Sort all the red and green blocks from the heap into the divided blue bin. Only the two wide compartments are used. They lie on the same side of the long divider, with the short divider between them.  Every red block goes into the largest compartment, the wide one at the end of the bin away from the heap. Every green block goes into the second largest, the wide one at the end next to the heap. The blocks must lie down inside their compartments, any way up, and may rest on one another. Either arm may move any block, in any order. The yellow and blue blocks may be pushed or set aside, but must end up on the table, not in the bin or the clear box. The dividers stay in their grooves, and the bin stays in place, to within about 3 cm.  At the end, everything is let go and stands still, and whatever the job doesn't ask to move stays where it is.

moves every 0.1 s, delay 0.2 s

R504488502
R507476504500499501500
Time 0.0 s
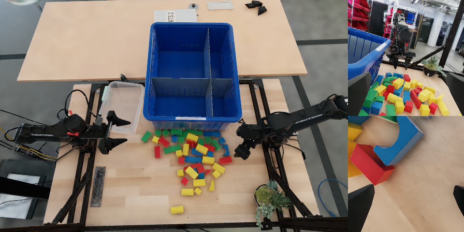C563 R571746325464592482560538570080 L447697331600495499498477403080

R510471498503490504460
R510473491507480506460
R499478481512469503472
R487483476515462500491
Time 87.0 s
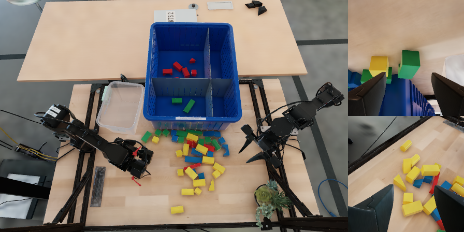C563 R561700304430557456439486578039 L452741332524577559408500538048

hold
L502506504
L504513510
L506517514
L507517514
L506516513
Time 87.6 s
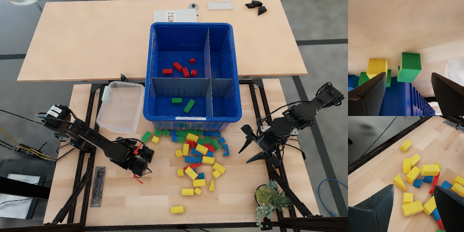C563 R561700304430557456439486578039 L453744334524577559408500538048

L506517513
L505515511
L504513510
L502507505500500500465
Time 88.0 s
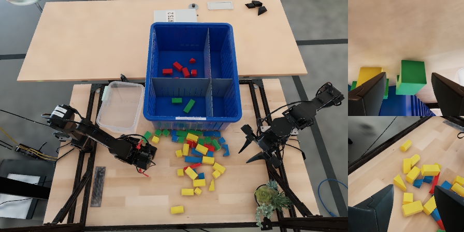C563 R561700304430557456439486578039 L455751340524577559408500539048

L501503502500500500465
L500501500500500500476
L499500500501500500486
L500500500500500500486
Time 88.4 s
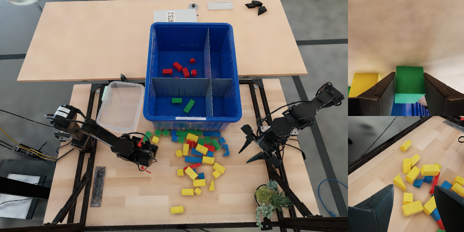C563 R561700304430557456439486578039 L456753342524577559408500539028

L500500500500500500486
hold
hold
hold
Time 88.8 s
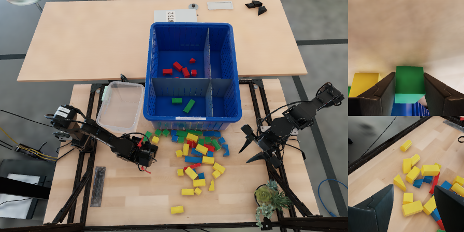C563 R561700304430557456439486578039 L456753342524577559408500539028

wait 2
L498487498
L498474496
L500456488501501498490
L503444482501501496490
L508436477500502493490
L510433476499503492490
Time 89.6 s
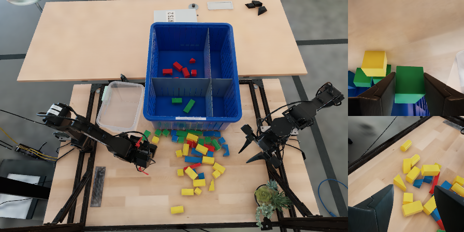C563 R561700304430557456439486578039 L456741338526576559408500540028

L513431480495499488490
L514430485492494486490
L518436500488484481490
L521442512485476478490
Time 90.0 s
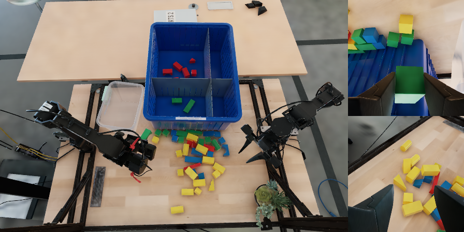C563 R561700304430557456439486578039 L461715330535574557409513539028

L521459523482469477490
L519470526480466478490
L517481527478464478490
L517486527478464478490
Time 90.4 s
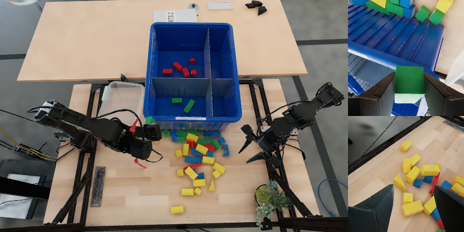C563 R561700304430557456439486578039 L469695335538574556411545501028

L516491526478464479490
L515494525477464479490
L515496524477464479490
L515498523478464480490
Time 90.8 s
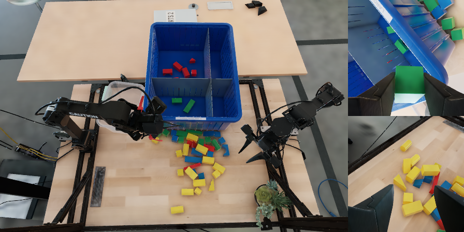C563 R561700304430557456439486578039 L476690347534578552442561446028

L516501522478464480490
L516503521478463480490
L516505520477463481490
L516506519477463482490
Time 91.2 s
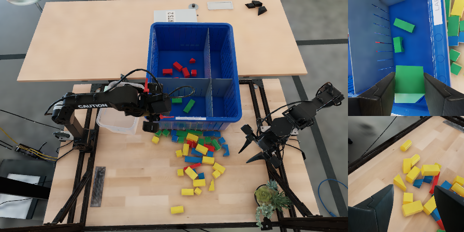C563 R561700304430557456439486578039 L480690355532583547488552416028

L517509518477463483490
L518510517477463483490
L519514515476462484490
L520517513475462486490
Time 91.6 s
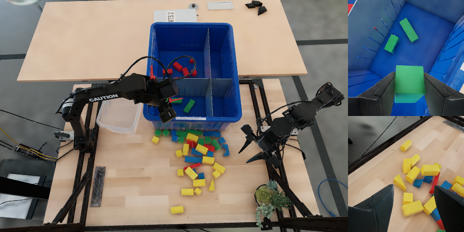C563 R561700304430557456439486578039 L487694365531588537552517416028

L522524512475462489490
L525527511475462490490
L528541509475465493490
L528554509475469495490
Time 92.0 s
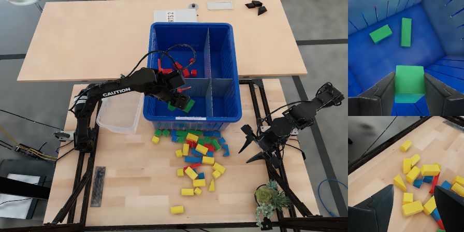C563 R561700304430557456439486578039 L495702371531592525588482456028

L522563506479480499490
L516565503483488501490
L511556498489496501490
L509546494493499500490
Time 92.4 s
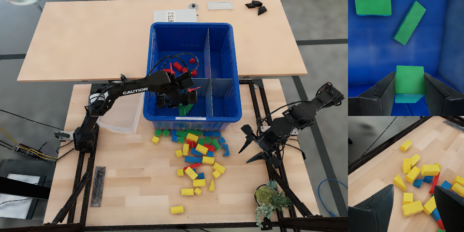C563 R561700304430557456439486578039 L504725374530595508595470500028

L506531494497500499490
L504522495
L502510498500499500514
L502503499500500500514
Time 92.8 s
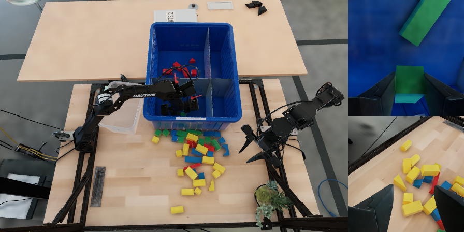C563 R561700304430557456439486578039 L506742372529596500596471504028

L501498500500500499511
L501498499
hold
L501498500
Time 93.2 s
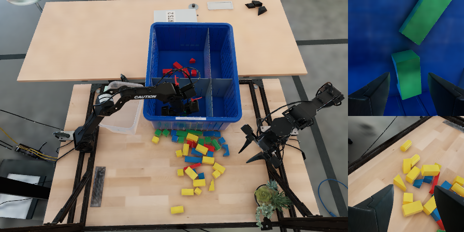C563 R561700304430557456439486578039 L507744372530596500595471505040

hold
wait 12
L496488500
L491477500
L490457498503502500500
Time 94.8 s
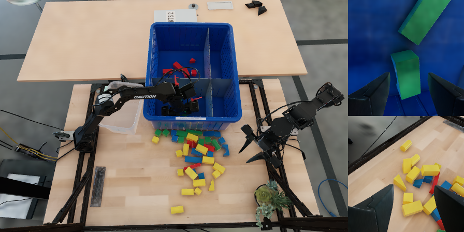C563 R561700304430557456439486578039 L507744372530595500595470505040

L490446496505504499500
L489436489509507498500
L487435486511509497500
R494504499499504492500 L477439480509508496500
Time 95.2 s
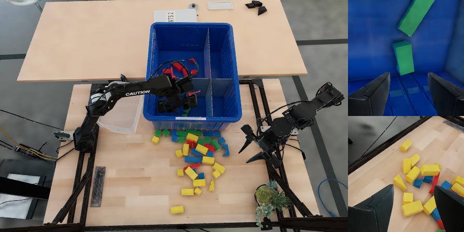C563 R561700304430557456439486578039 L503726370530595503595470500040

R488509499498509485500 L468445477505506495500
R478514499497517475500 L459457470502505494500
R472520497497523468500 L455465466501505494500
R466523496497529466500 L452482459500506494500
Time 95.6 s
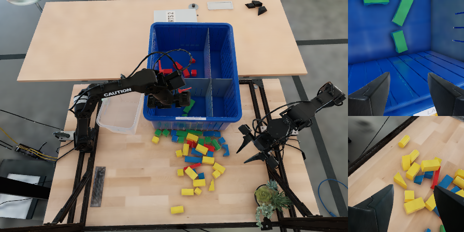C563 R557701304434564461445494583039 L494702361536593510593465487040

R463526496497532466500 L452492454499506494500
R459526496497535468500 L452504452499509494500
R457529496498537470500 L452507451499512493500
R454531496500539473500 L453510451499516489500
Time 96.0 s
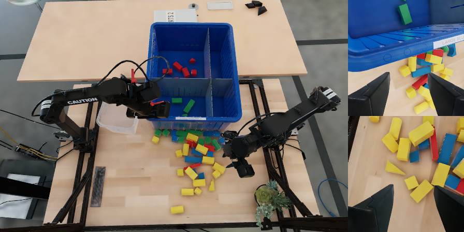C563 R543712303461590482486513598039 L476694343545589506588457478040

R450533495501541476500 L453511450499519487500
R452530494501537482500 L453512450496522484500
R456528495501534487500 L454512451494524482500
R467521496501524493500 L460510458493522482500
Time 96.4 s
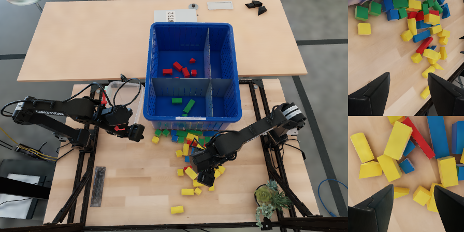C563 R525725300490599497543507590039 L457697322559581493572444460040

R476516497500518496500 L465509462492521484500
R488508498500509498500 L474506473493516489500
R496502499500503499500 L481504480494512492500
L490502490497506495500
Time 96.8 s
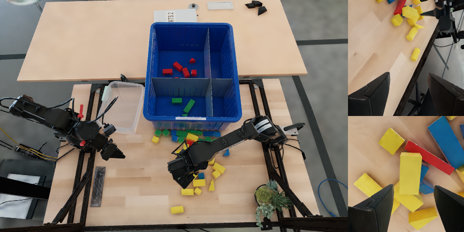C563 R513733299499600501569500572039 L442701305570564467543426448040

L497501497499502498500
hold
hold
hold
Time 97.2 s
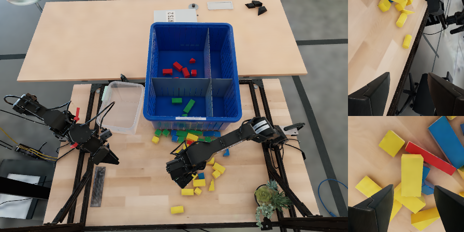C563 R513734299500600501571499571039 L439702301570558459534422448040

hold
R499509501
R499519501
R499524500
R499524499
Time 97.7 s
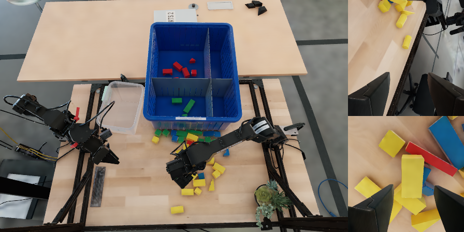C563 R513736299500600501570499571039 L439702302571558459534422448040

R500521500
R500518501
R500510500500501500473
R501504500500500500473
